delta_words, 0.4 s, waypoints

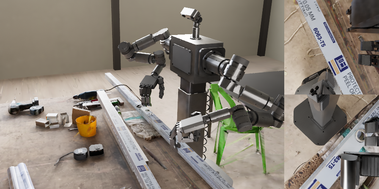R 76 752 1973, 29 96 -3, 81 -23 54, 93, tips -59 -43 148, -88 -148 147, -64 -168 144, -6 -90 62. L 223 761 1400, 25 96 15, -88 29 -38, 71, tips -58 73 136, -71 150 129, -51 179 130, -11 105 32. Camera 861, 0 34 94, 100 0 0

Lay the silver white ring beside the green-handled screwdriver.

R up 6 tipaway 0 open 2t500498499i500500500m500500500r500500501 L right 1 tipaway 0 open 2t500501500i500499500m500500500r500500500
